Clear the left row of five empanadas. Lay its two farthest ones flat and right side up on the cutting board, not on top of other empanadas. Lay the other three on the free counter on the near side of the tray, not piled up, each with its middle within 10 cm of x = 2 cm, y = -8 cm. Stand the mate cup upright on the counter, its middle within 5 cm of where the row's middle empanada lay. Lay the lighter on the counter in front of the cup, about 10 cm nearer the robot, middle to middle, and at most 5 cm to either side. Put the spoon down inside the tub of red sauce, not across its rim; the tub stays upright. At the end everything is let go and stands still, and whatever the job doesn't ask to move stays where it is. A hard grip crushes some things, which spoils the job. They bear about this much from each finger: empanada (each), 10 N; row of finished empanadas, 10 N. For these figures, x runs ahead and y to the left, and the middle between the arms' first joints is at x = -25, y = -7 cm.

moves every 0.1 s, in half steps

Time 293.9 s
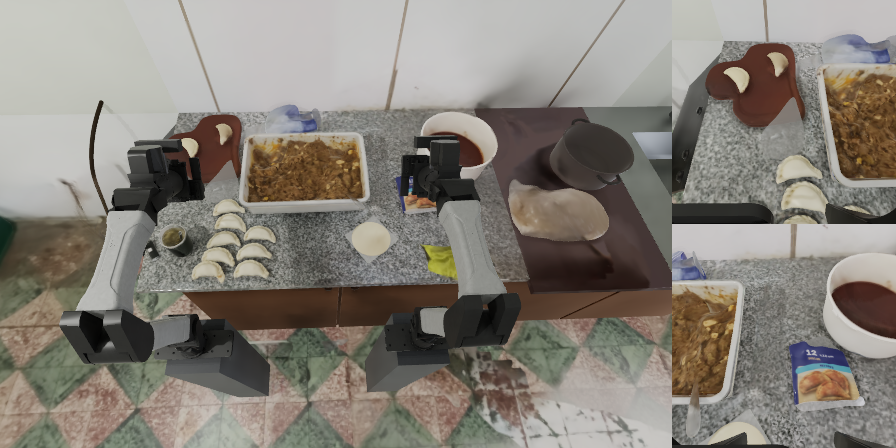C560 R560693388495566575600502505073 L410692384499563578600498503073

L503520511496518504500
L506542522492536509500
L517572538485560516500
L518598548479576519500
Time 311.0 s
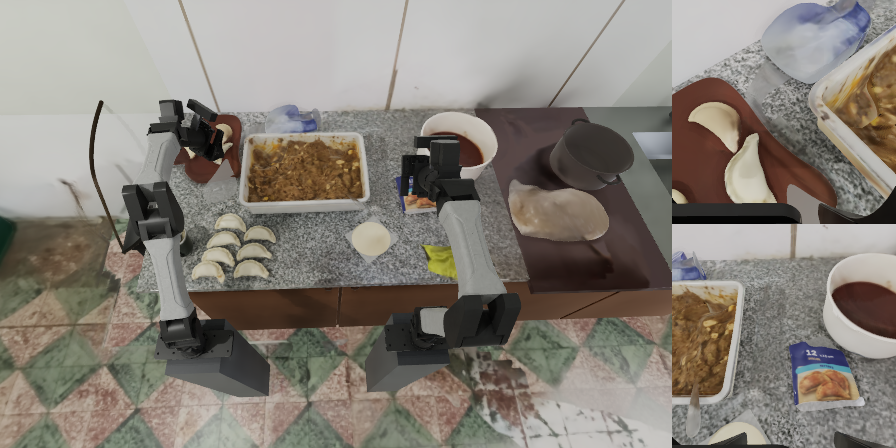C560 R560693388495566575600502505073 L409726443542570557578504437061

L542554347482574522500
L542550356487578523500
L545542361488584524500
L545536364488590524500
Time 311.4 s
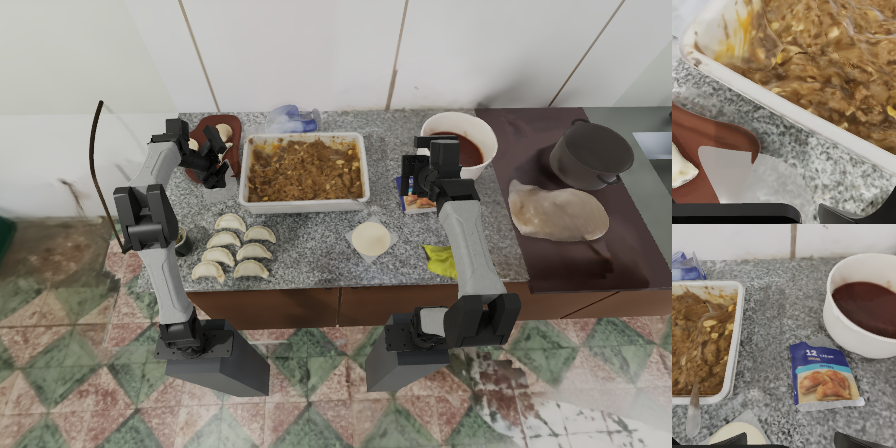C560 R560693388495566575600502505073 L415732419551580532549504413061

L544536360485592525500
L536536369485582522500
L527536377485572522500
L515532405489558520504
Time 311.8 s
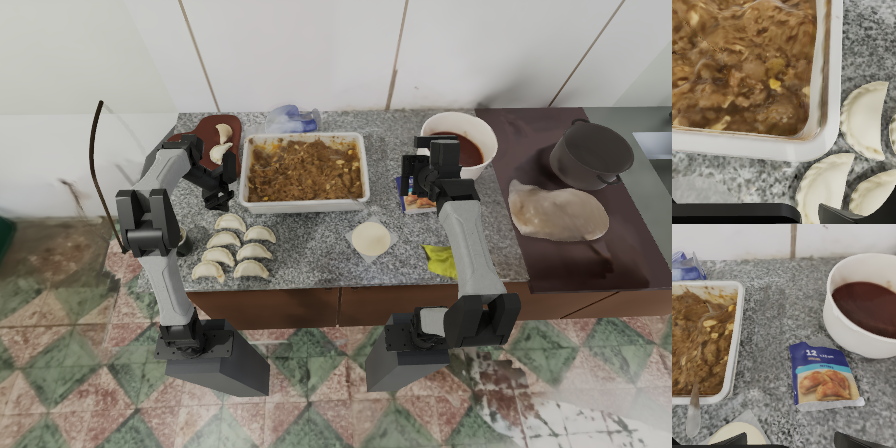C560 R560693388495566575600502505073 L423736400552585506511500401061

L506526426492546517500
L499518460496530513500
L492514482499518510500
L491512492499510507500
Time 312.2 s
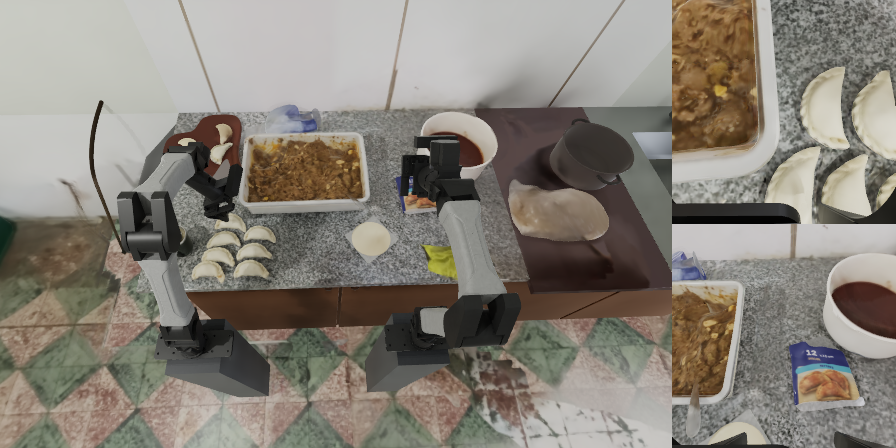C560 R560693388495566575600502505073 L424737394549587498496500400061

L493512496499506507500
L494512495497504506500
L494512495497502506500
L496512493
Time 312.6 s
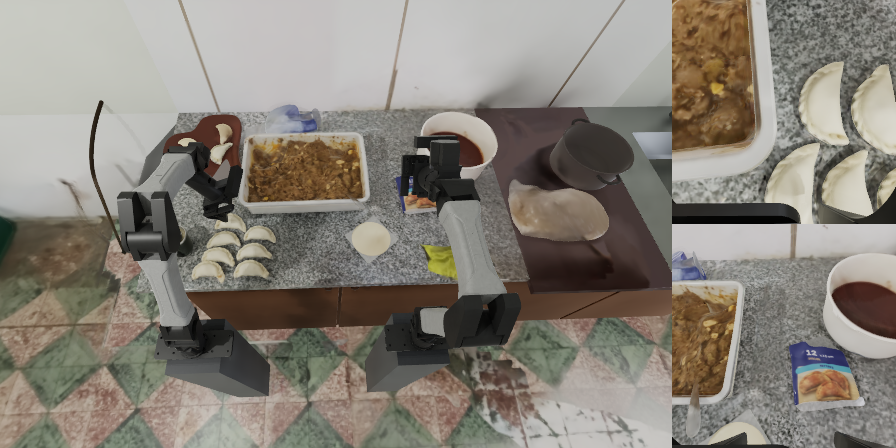C560 R560693388495566575600502505073 L423737393547588497495500400061

L498510496
L500506500
hold
hold
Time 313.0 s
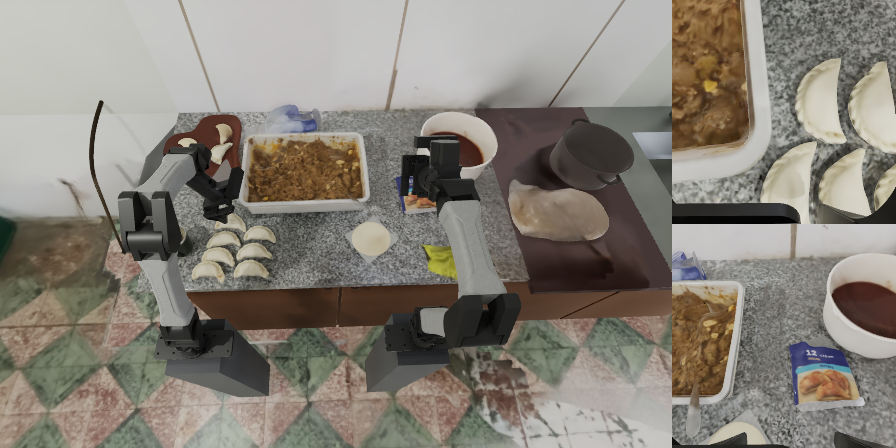C560 R560693388495566575600502505073 L423738393546589496494499400061

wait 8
L503508503498502487500
L506512503498502476500
L510516504496504466500
L509516503496504461500
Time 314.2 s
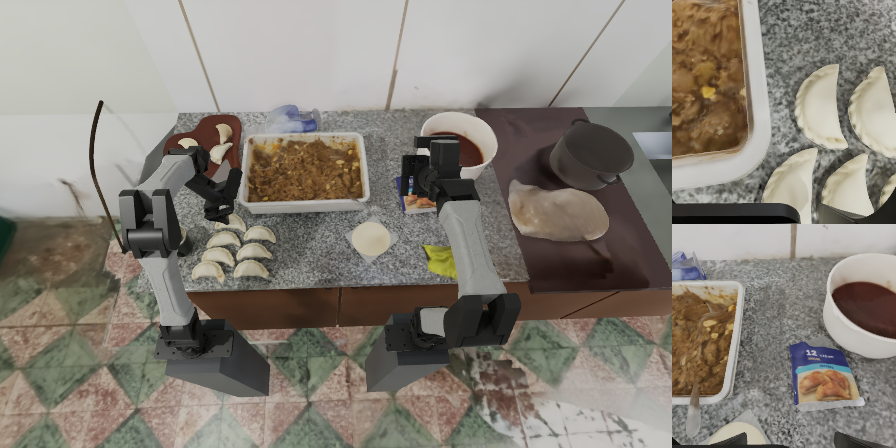C560 R560693388495566575600502505073 L424740393554584494492498400061

L509512503497504459500
L511508502499504469500
L513506501501504479500
L511502502501502487500
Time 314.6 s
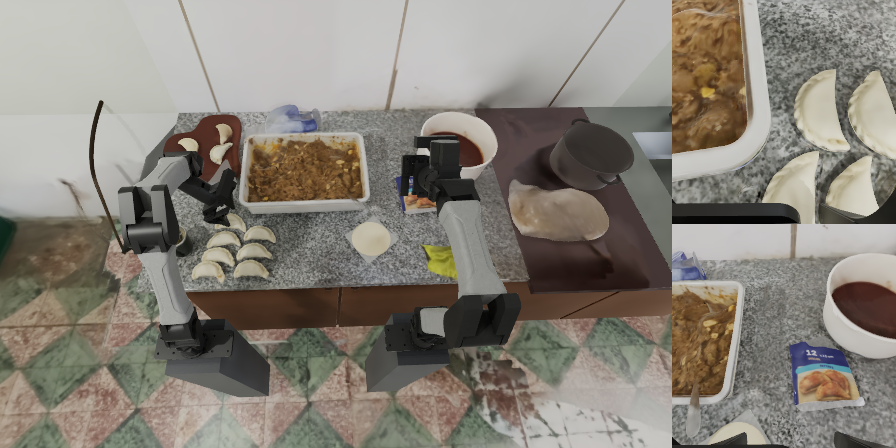C560 R560693388495566575600502505073 L424743393563577493491498400061

L507500501501500490500
L504500501500500492500
L503502500500500494500
hold
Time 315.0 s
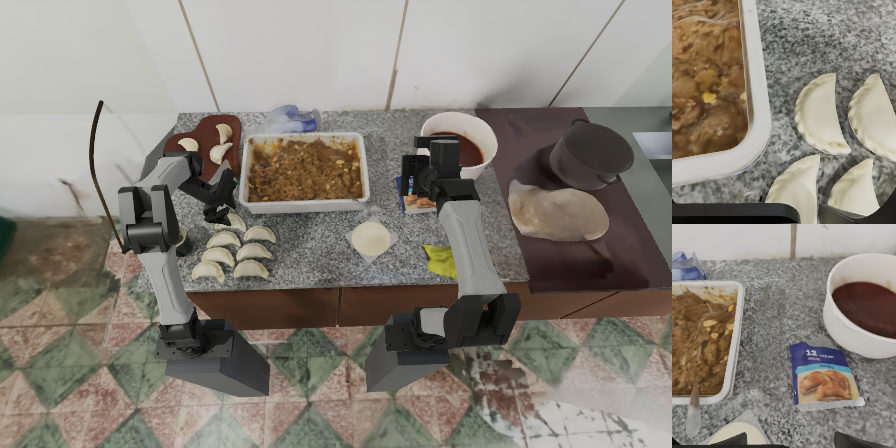C560 R560693388495566575600502505073 L425743393565576493490500401061

L500502500498498496495
L500502500498498496495
L499502501498498496495
L497500503499498499495
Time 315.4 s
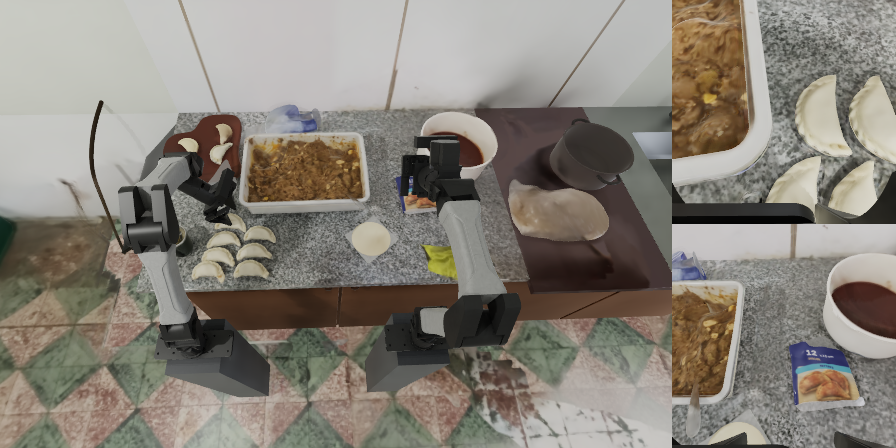C560 R560693388495566575600502505073 L425743393566575493490499401055

L497498503500500500495
L500496503500500500495
L500496506501500501495
L500496506501500501495
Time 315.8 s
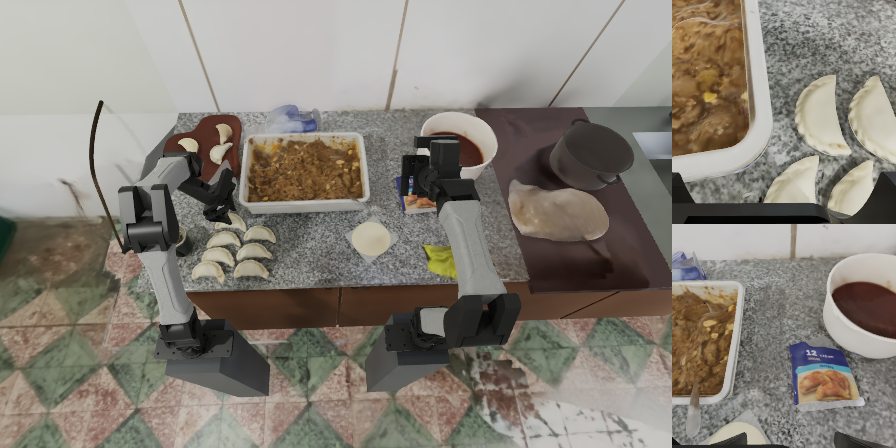C560 R560693388495566575600502505073 L425743393566574493490499400045

L500498503500500500495
L500500503500500500518
L500502500500500500518
L501502499500500500510
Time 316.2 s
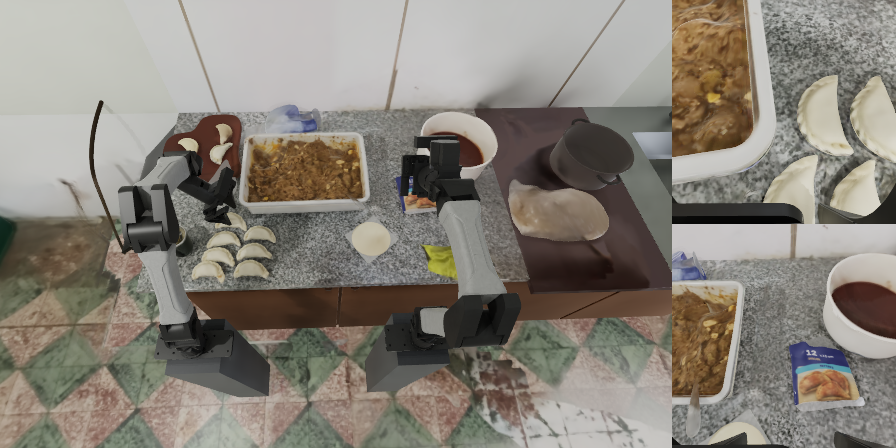C560 R560693388495566575600502505073 L425743394566575493490499400060

hold
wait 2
L501508499
L500514497
L500520497
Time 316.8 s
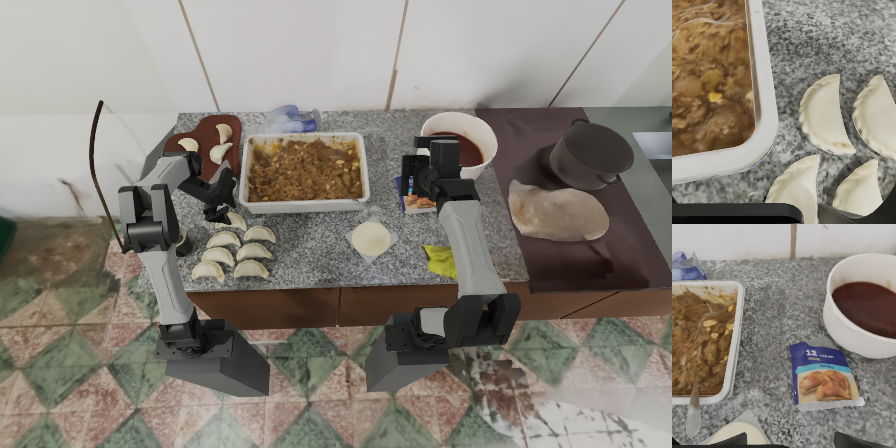C560 R560693388495566575600502505073 L425743394566575494490500400060

L500524494
L501526496
L501526496
L500524497
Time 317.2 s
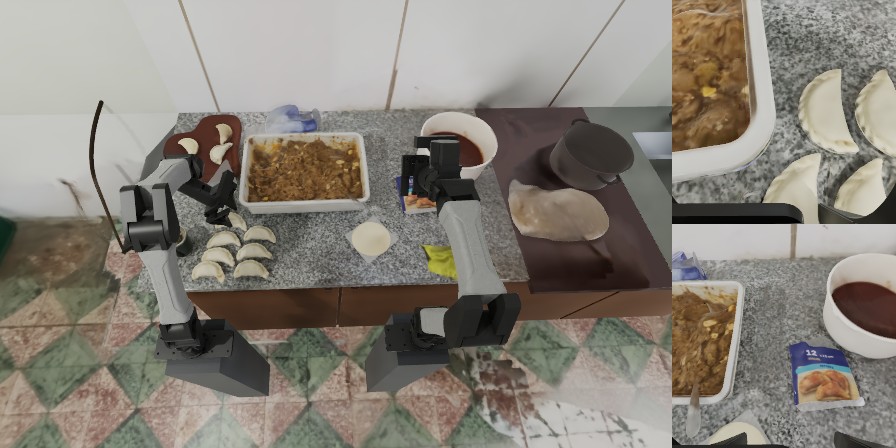C560 R560693388495566575600502505073 L425746394566575493490499400060

L500518497
L500512497
L500508497
L500506497
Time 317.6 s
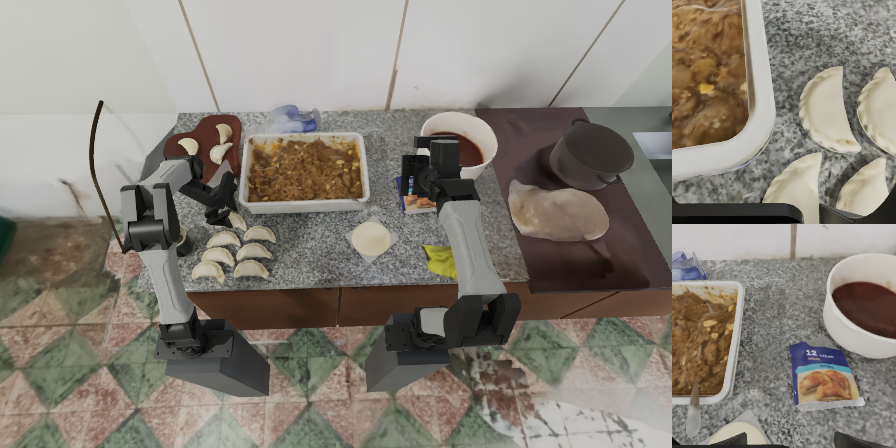C560 R560693388495566575600502505073 L425747394566575493490500400060

L500506497
L500506497
L500506497
L500504497
hold
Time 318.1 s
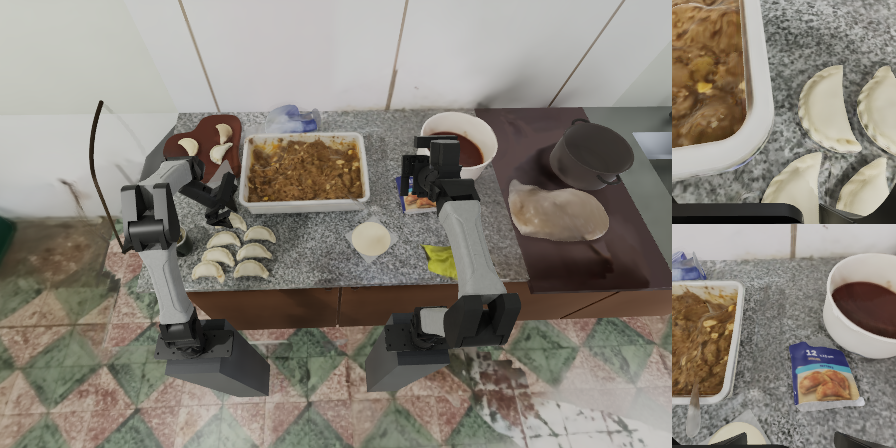C560 R560693388495566575600502505073 L425748394566575493490500400060

hold
L501500499500500500495
L501500499500500500495
L501500499500500500495
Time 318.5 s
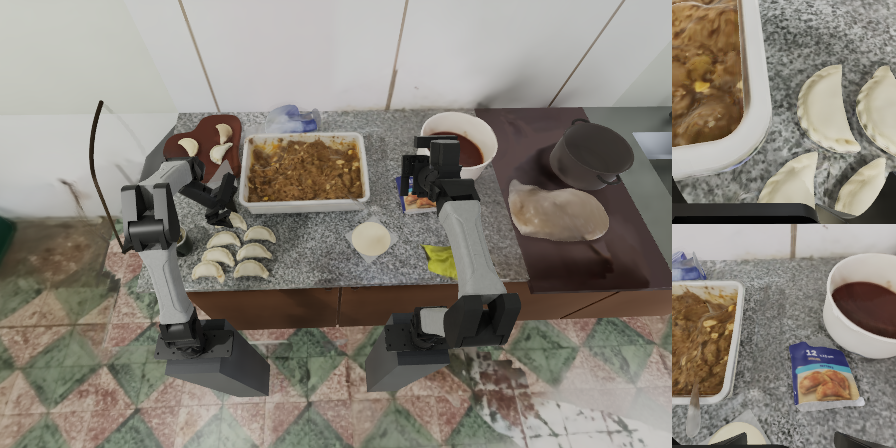C560 R560693388495566575600502505073 L425748393566575493490499400053

L500498500500500500495
L500498500500500500495
L500498500500500500495
L500498500500500500495
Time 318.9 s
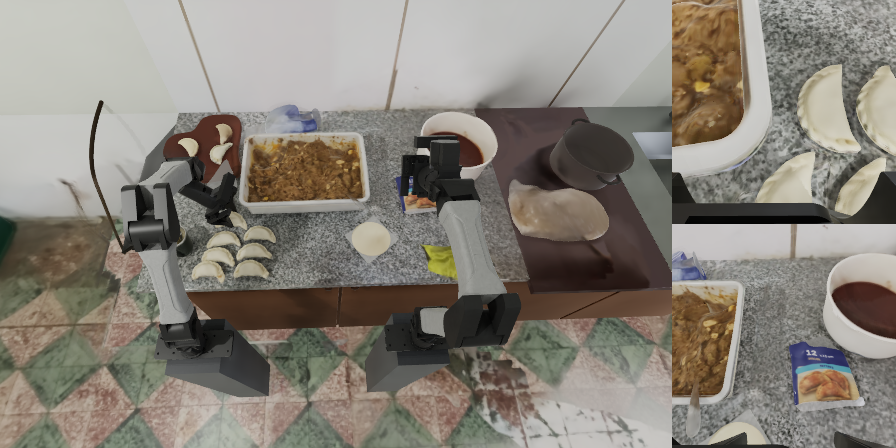C560 R560693388495566575600502505073 L425748393566575493490499400048

L500498500500500500495
L492478500500500500495
L483458501500500500495
L476442499500500500495
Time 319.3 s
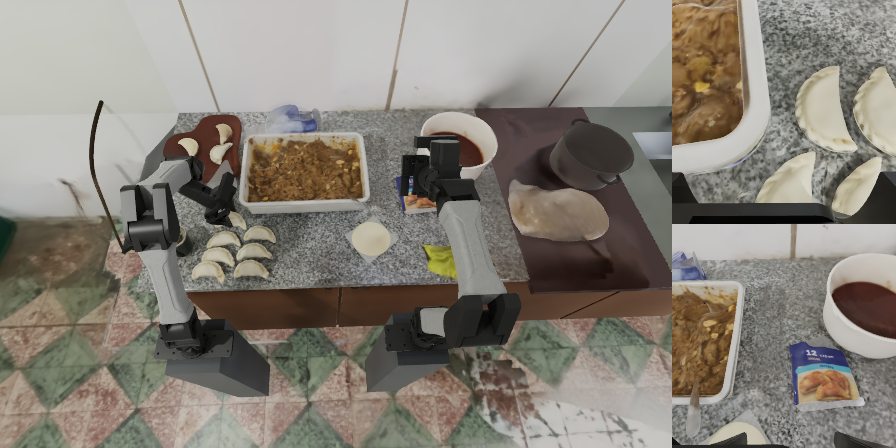C560 R560693388495566575600502505073 L424747393566574492490498400046

L470432502501500501495
L479446499501502501508
L489460495
L496472493
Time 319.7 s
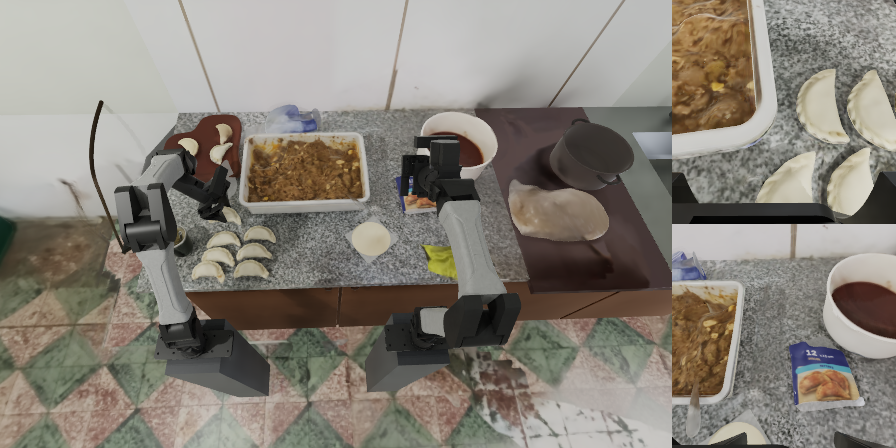C560 R560693388495566575600502505073 L422742394567574493491498400046

L497476494
L496476499
L494478503
L496480504
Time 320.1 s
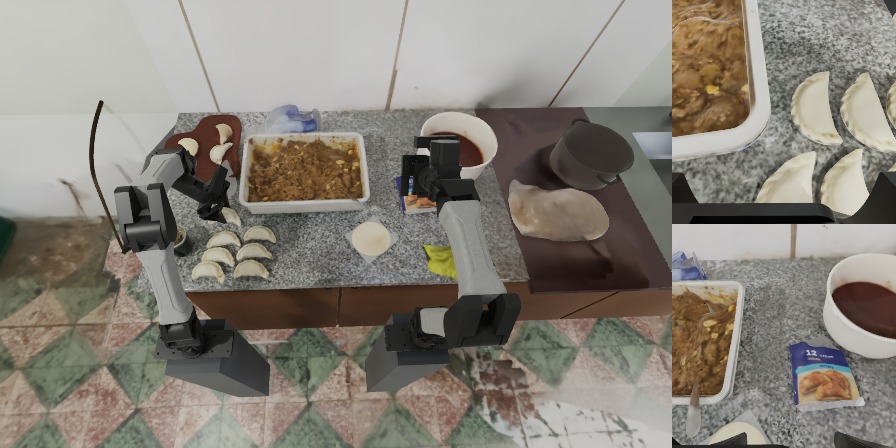C560 R560693388495566575600502505073 L422741393567574491490497401046

L496484504
L497490503
hold
hold
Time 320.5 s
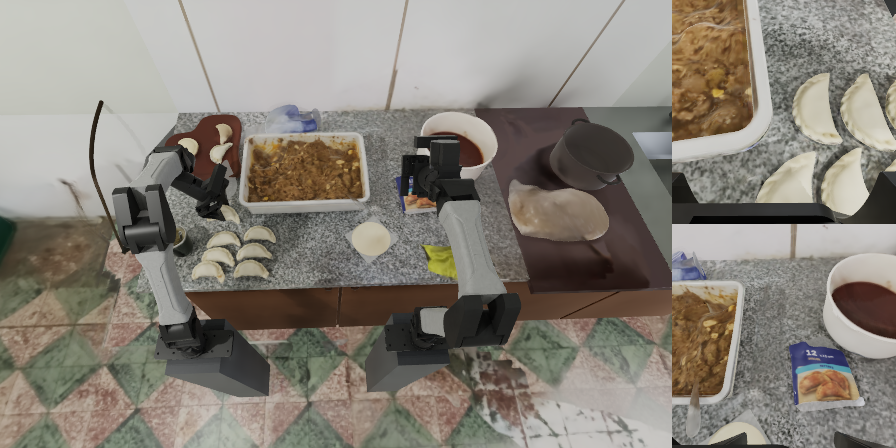C560 R560693388495566575600502505073 L421738393566575493490499401046

L499504501
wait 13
L493482510499488499500
L488462522499476499500
L469458550499446499500
L457462572499422499500
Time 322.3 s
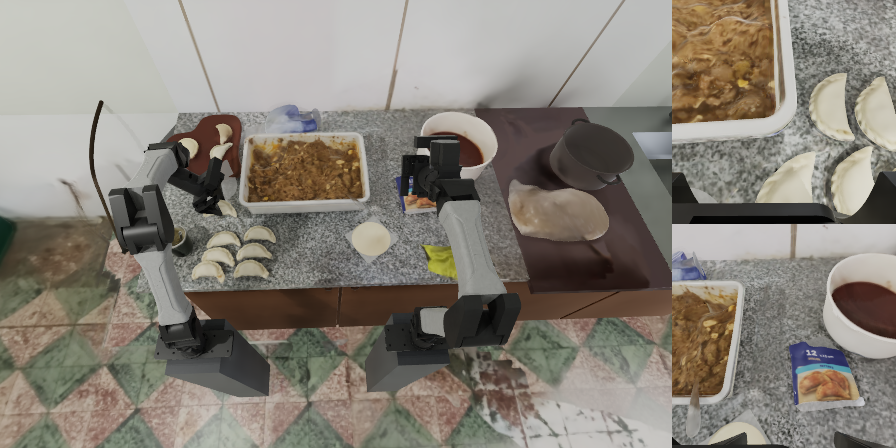C560 R560693388495566575600502505073 L418736398565576501504498400046

L446470595500404497500
L443468611503394497500
L439468618506390497500
L436470621504388498500
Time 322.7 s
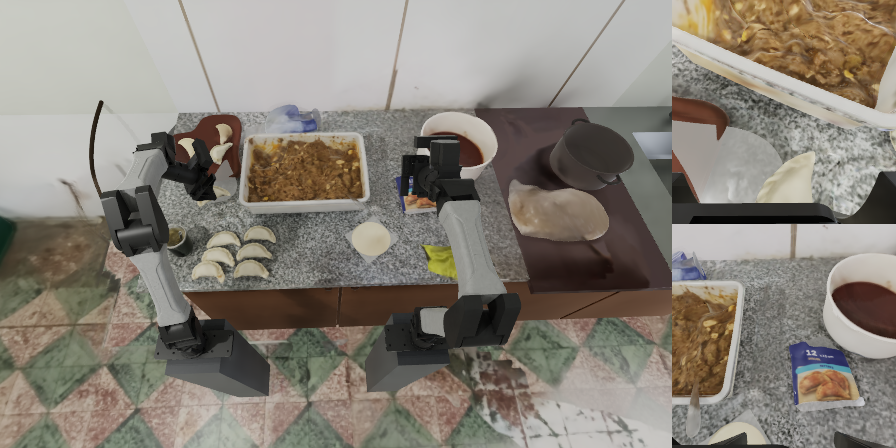C560 R560693388495566575600502505073 L408735412556576531551497414046

L432470622504386498500
L427470624504384498500
L422474630506382500500
L419488627504382498500
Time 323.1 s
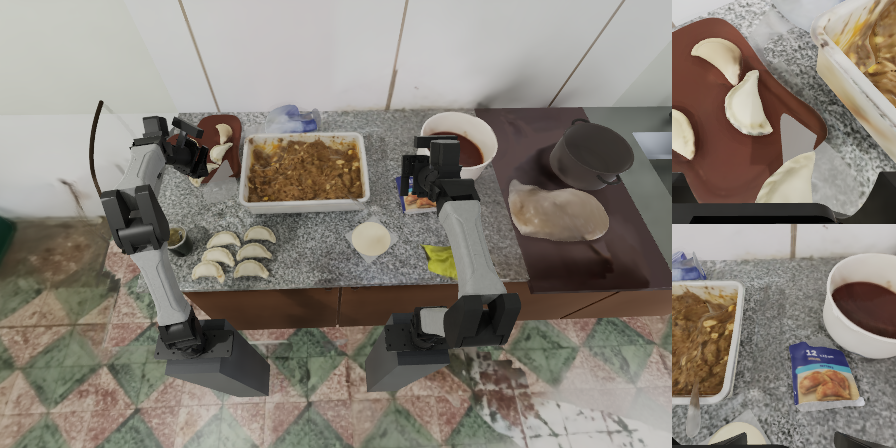C560 R560693388495566575600502505073 L397729431530576558588501453046

L427514610500386497500
L434530594498388496500
L454552561498416496500
L478566535498442496500
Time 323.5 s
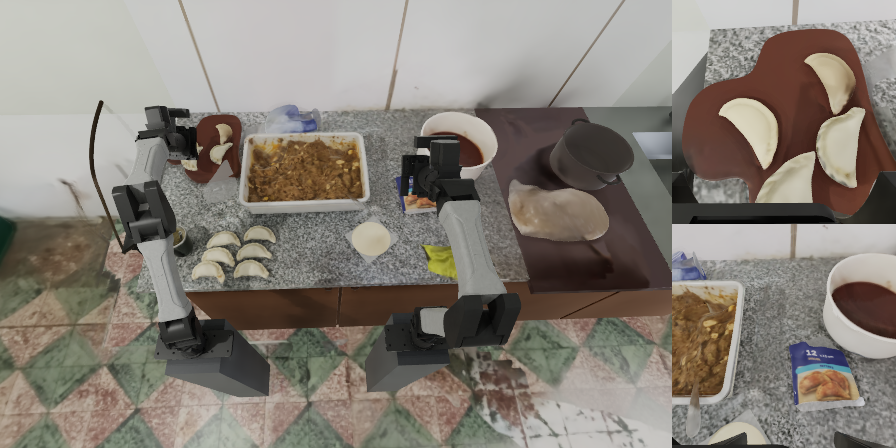C560 R560693388495566575600502505073 L385732444499576566600501500046

L498566514497466497500
L506564508499480499500
L511556505499490499500
L516550504
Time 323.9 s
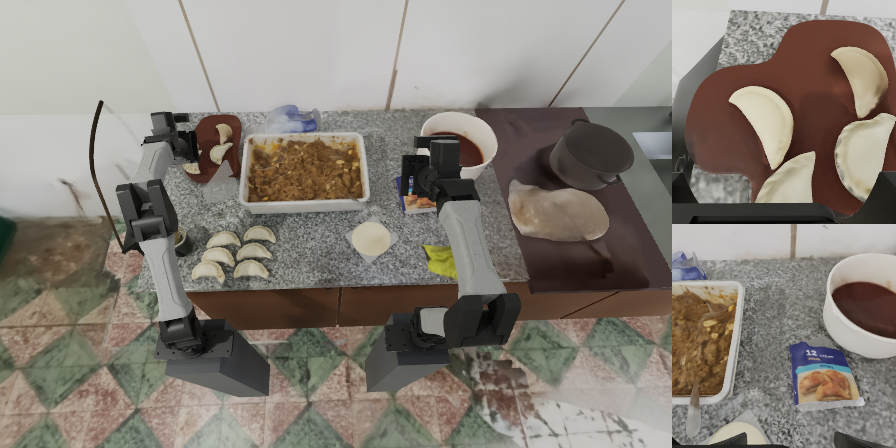C560 R560693388495566575600502505073 L384738445493576564599500511046

L514538505
L516528507
L516526504
L517526502
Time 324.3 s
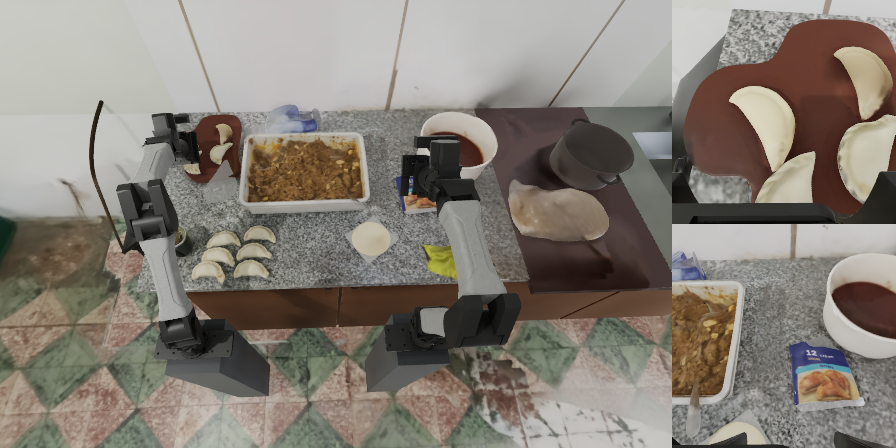C560 R560693388495566575600502505073 L384739446492576565599500511046

L518528501
L517528499
L516528498497500497518
L511522497499500499518
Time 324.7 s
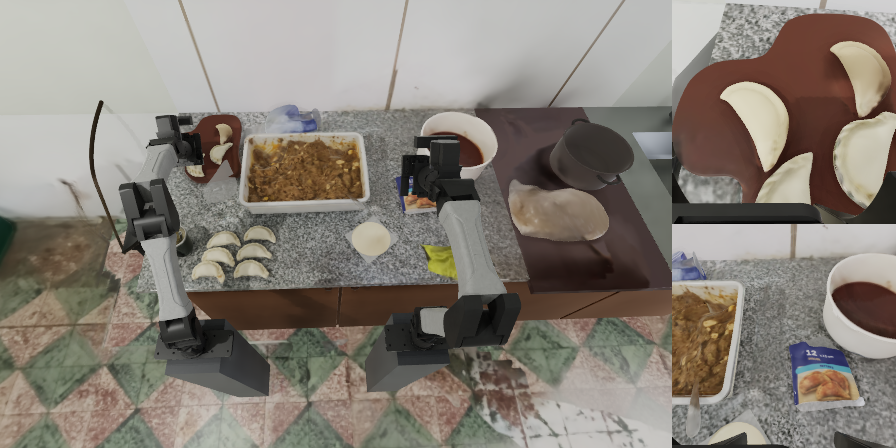C560 R560693388495566575600502505073 L385741446493576565599500511052

L504512498499500499512
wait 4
L497496500
hold
hold
hold
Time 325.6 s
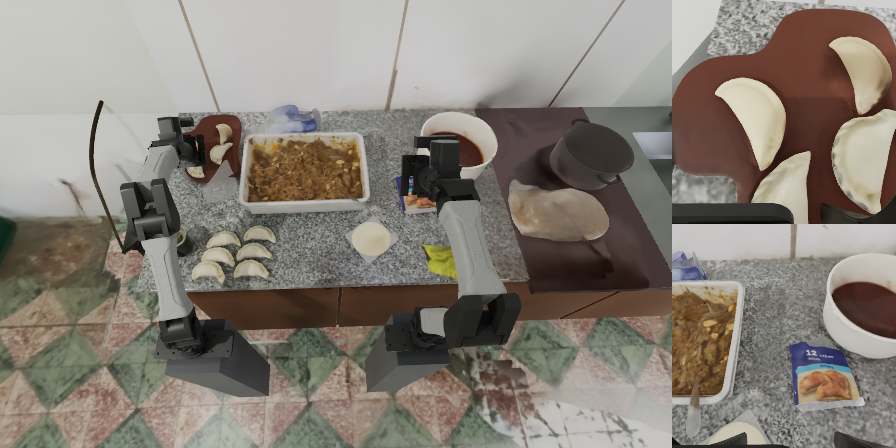C560 R560693388495566575600502505073 L386743446493576565599500511064

hold
hold
hold
L500502497
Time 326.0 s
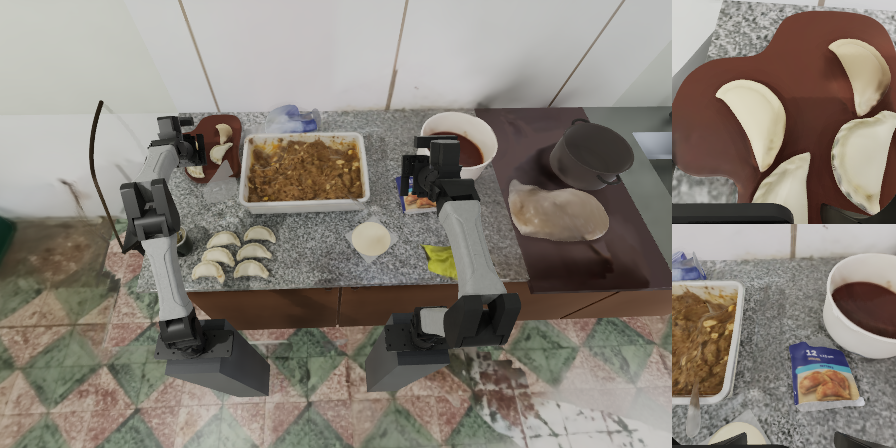C560 R560693388495566575600502505073 L386743446493576565599500511064

hold
hold
hold
L500476500
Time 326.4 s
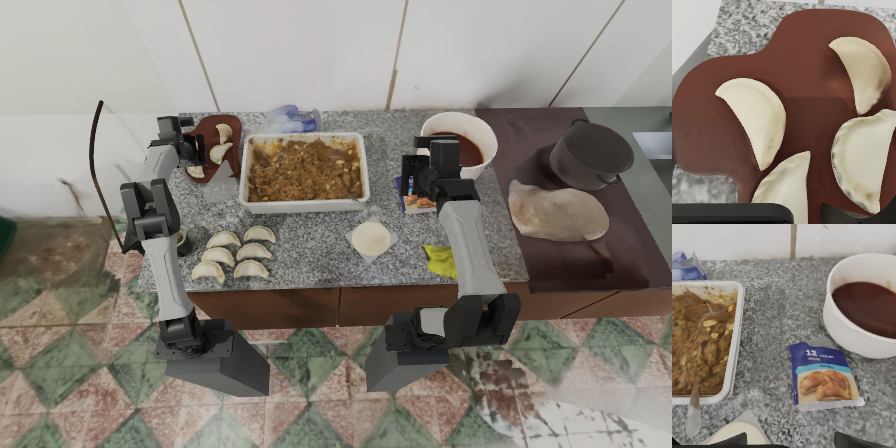C560 R560693388495566575600502505073 L386743446493576564599500511064

L500450500501502501500
L504422493500504503500
L508406486500506503500
L528424441495534506500
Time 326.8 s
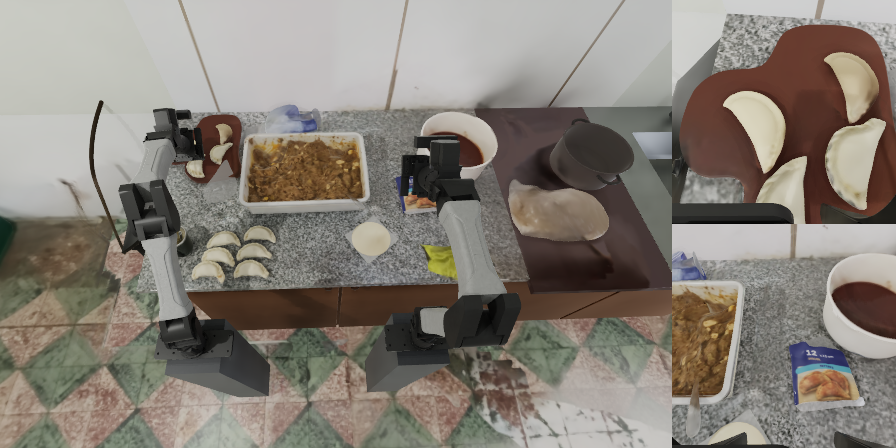C560 R560693388495566575600502505073 L386735446493577564600500510064

L548444402489564509500
L568466366486586512500
L578478359489596512500
L583492359493596510500
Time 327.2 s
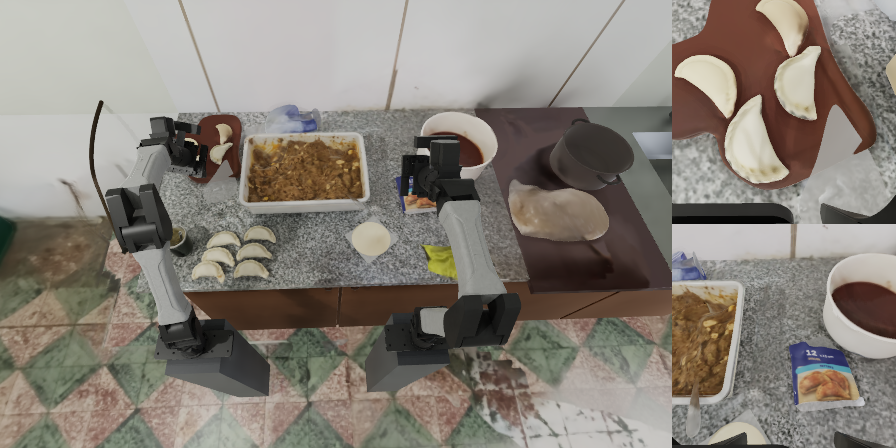C560 R560693388495566575600502505073 L393733428509583555598503480064

L588500360495594509500
L588500369495598509500
L583498377495602509500
L578498382495606509500
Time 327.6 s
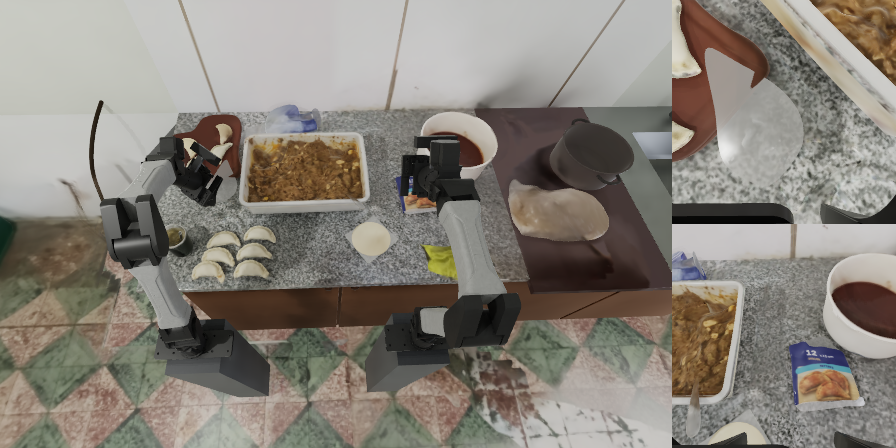C560 R560693388495566575600502505073 L406737404529588537575503434064

L577502372493608507500
L571506372492600509500
L566506378492592506500
L551500402496574504500
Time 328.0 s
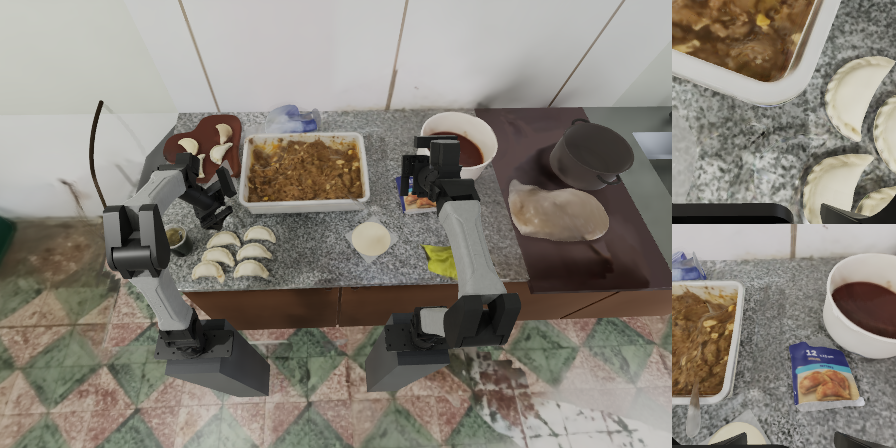C560 R560693388495566575600502505073 L416740386538592513536498407064

L539496424499560501500
L524492454503538500500
L515488475504522498500
L510488487506512497500
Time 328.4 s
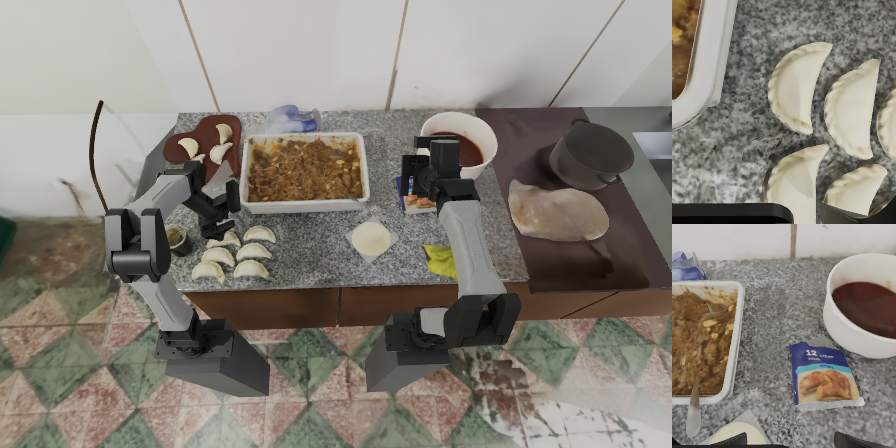C560 R560693388495566575600502505073 L419740379538592504518496402064

L508488491506508497500
L508488494507506498500
L508488494506504497500
L507488496506504497500
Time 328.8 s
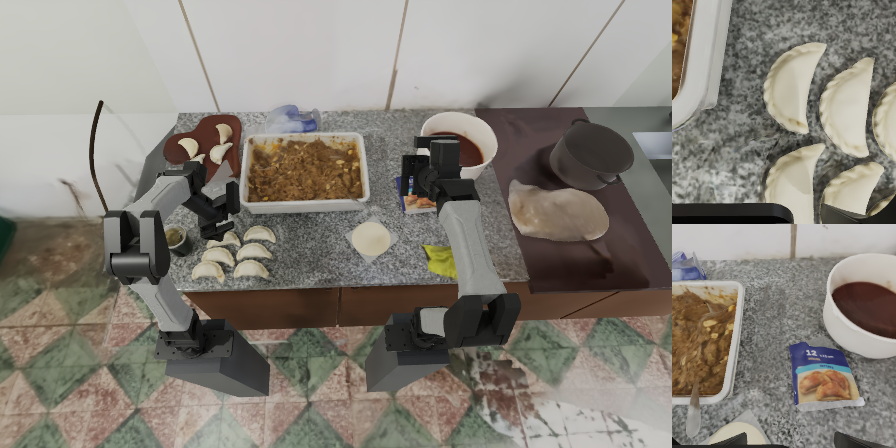C560 R560693388495566575600502505073 L419739378539592504516498401064

L507492498
L504498498
L503502497
hold
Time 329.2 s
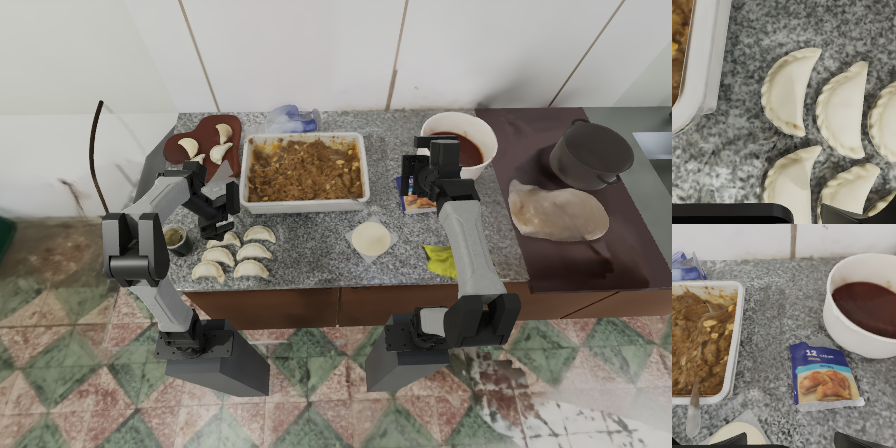C560 R560693388495566575600502505073 L420739378540592505515499401064

hold
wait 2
L500506503
L500512503501502499500
L501518501
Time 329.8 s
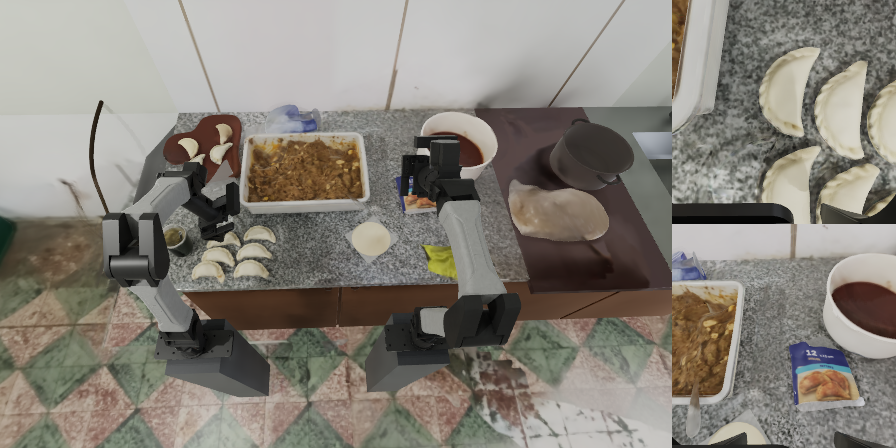C560 R560693388495566575600502505073 L420739378540592505515498401064

L503520503501502496500
L502522504
L502522507501504496500
L499526507
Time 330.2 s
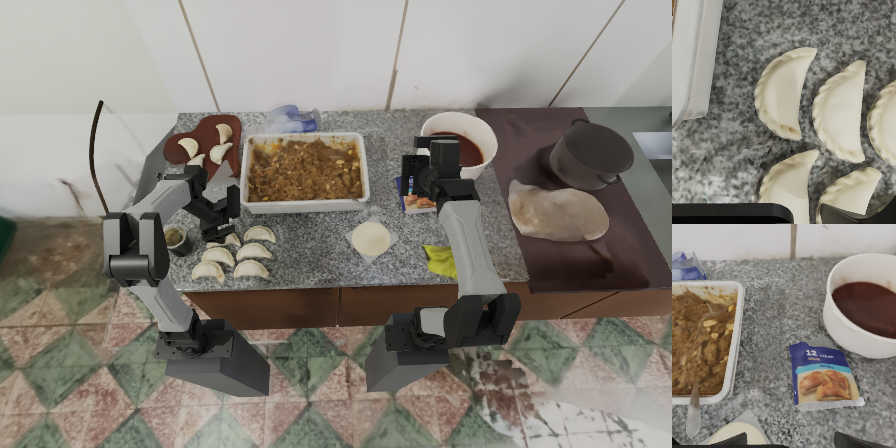C560 R560693388495566575600502505073 L421741377541591505513499401064

L499528507500504497500
L499532504
L497534503
L496534502
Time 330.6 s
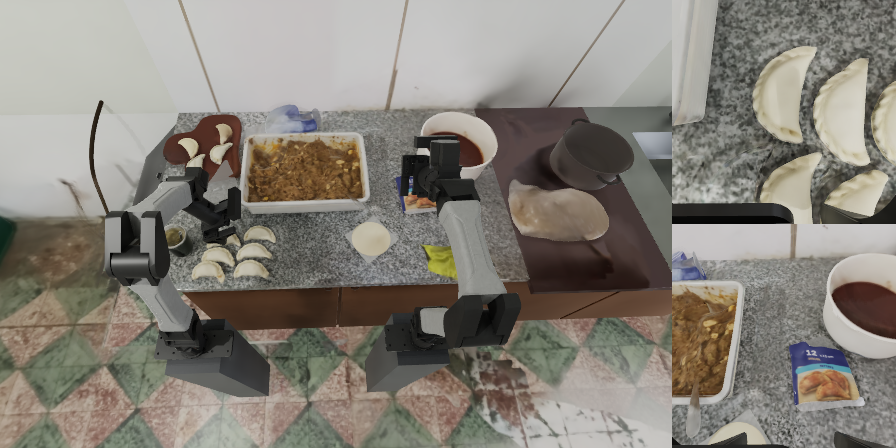C560 R560693388495566575600502505073 L421743377543590505511500401064

L494534503
L494536503
L496532504
L496524504
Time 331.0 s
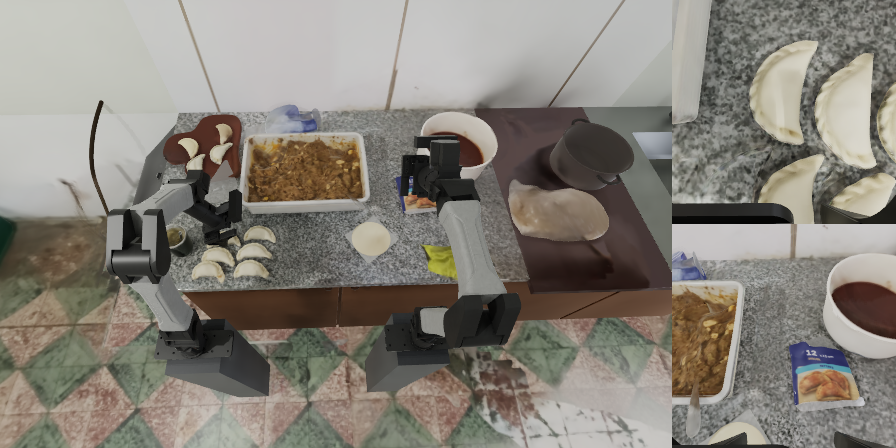C560 R560693388495566575600502505073 L421746377543590504511500401064

L496518504
L496516502
L496516502
L494516500
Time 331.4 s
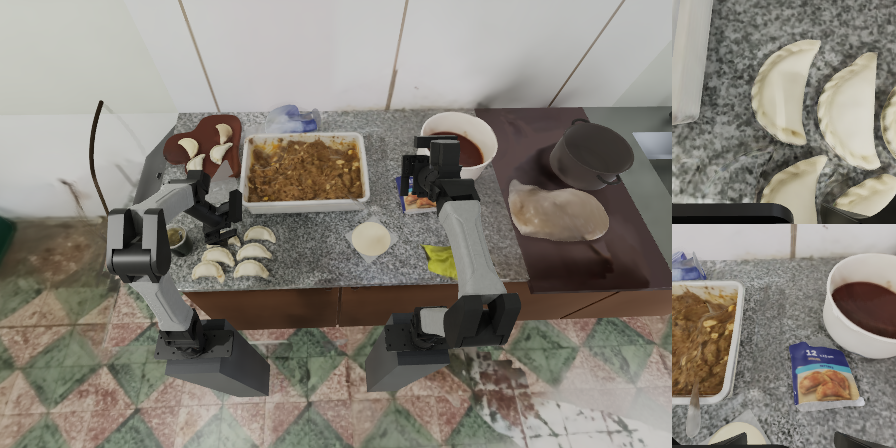C560 R560693388495566575600502505073 L421747378543590505511500401064

L496514499
L497508500
hold
hold
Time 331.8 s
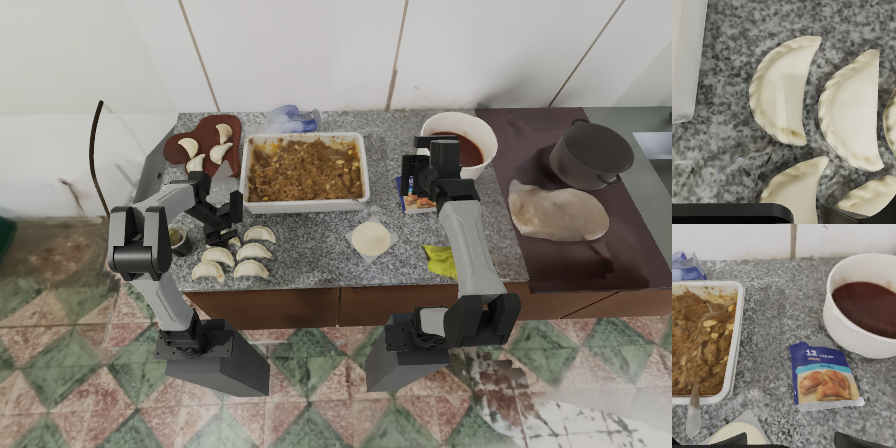C560 R560693388495566575600502505073 L421748378543590503511499401064

hold
L497500500500498500495
L497500500500498500495
L500500500500498500495
L500500500500500500495
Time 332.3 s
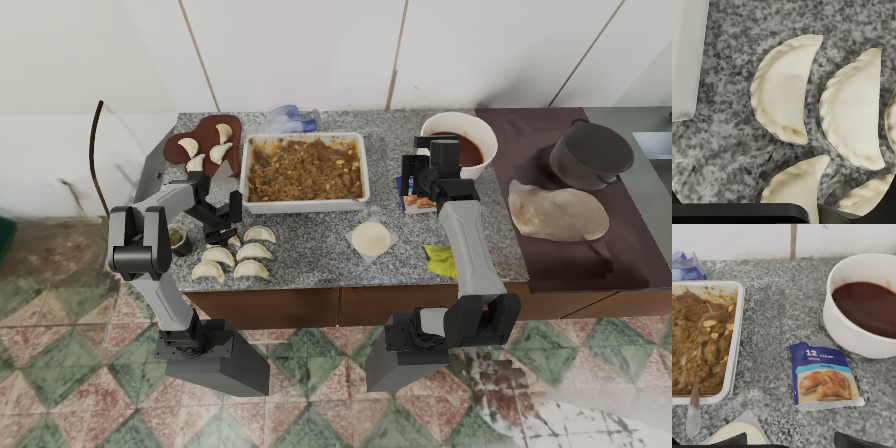C560 R560693388495566575600502505073 L421748378543590504511499401057

L501500499500500500495
L501500499500500500495
L500500500500500500495
L500498500500500500495
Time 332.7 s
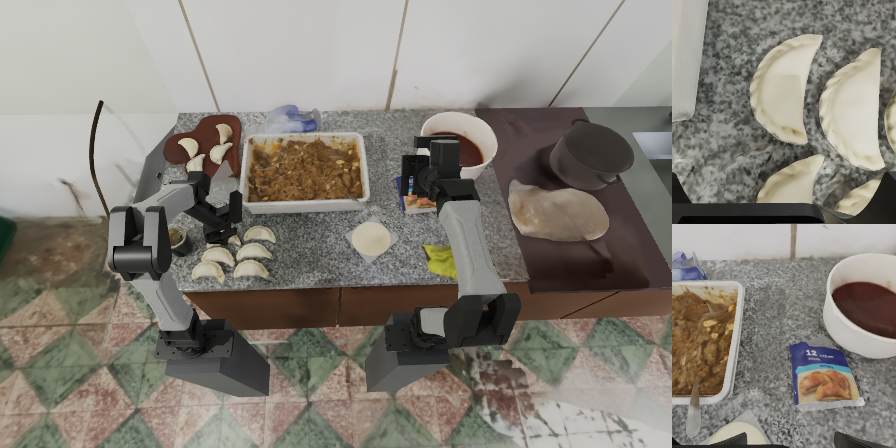C560 R560693388495566575600502505073 L421748378543590504511499401048

L500478500500500500495
L500458500500500500495
L500442500500500500495
L499428504503500500495
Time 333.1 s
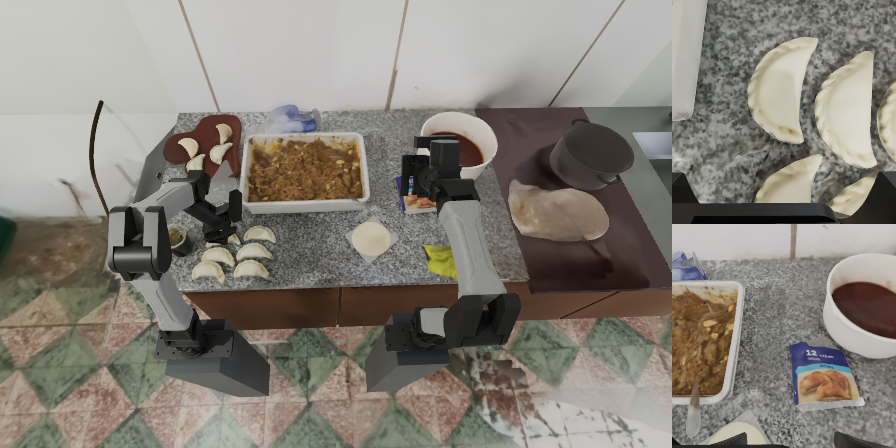C560 R560693388495566575600502505073 L421747377543590502511497401046

L499436507506500500508
L499450504
L499466501
L500474503
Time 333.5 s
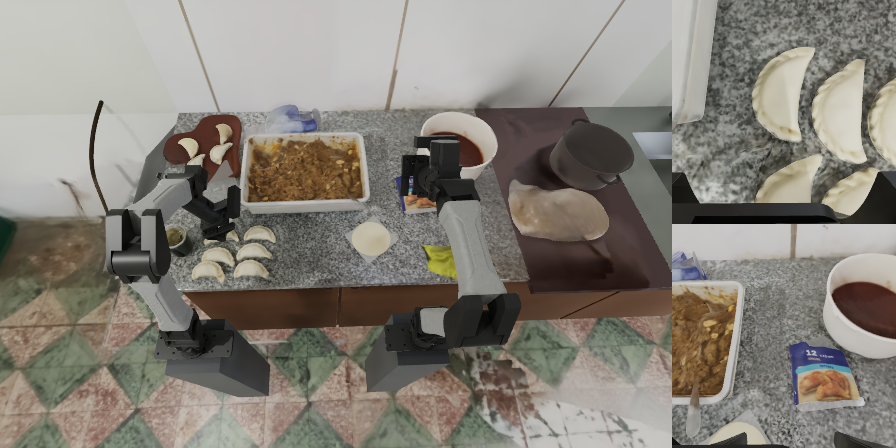C560 R560693388495566575600502505073 L421742377543590502511497401045

L500474506
L500476508506500500500
L500480508506500500500
L500490506
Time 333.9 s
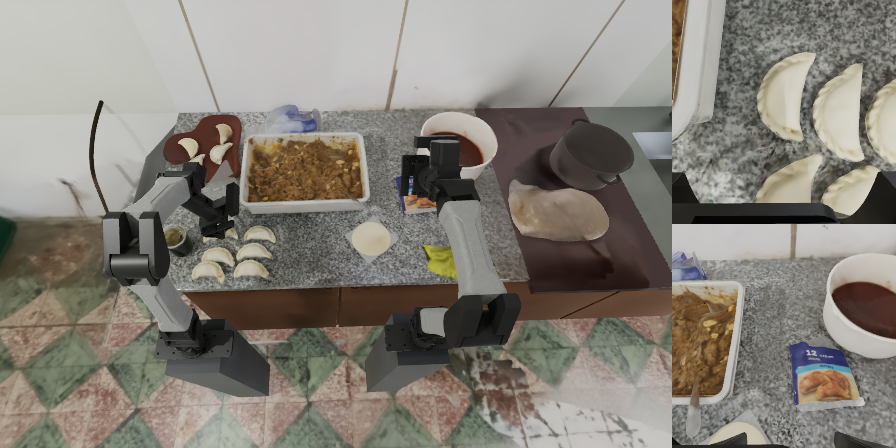C560 R560693388495566575600502505073 L421739378543590504511499401045

hold
hold
hold
L514482497500492500500
L527462495500486500500
